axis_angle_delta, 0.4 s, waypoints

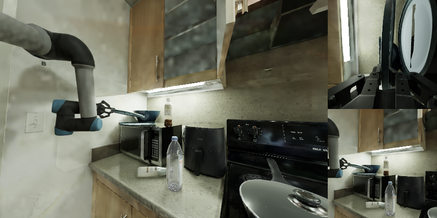R 589 324 398, 95 -31 -4, -4 1 -100, 8. Camera 72 -346 370, 90 44 6, 44 -90 1

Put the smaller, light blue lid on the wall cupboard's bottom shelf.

position: -6.6 -8.2 9.9; rotation: 0.31 -0.48 0.82 0.6; gripper: 0.0
